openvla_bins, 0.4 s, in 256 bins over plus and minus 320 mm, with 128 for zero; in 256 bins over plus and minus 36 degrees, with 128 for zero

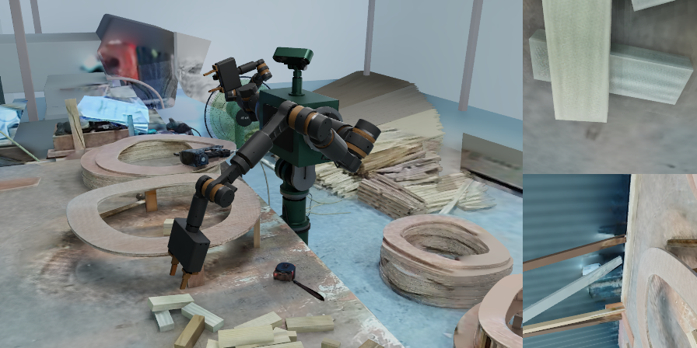R -242 -421 2245, -84 41 -36, 23 87 44, 72. L -228 285 1335, -29 92 26, 53 38 -76, 61. Base. Head 30 45. Camera 841, 0 -94 -34

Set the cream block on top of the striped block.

128 128 128 128 128 128 255 121 134 129 128 130 128 217 128 128 128 128 128
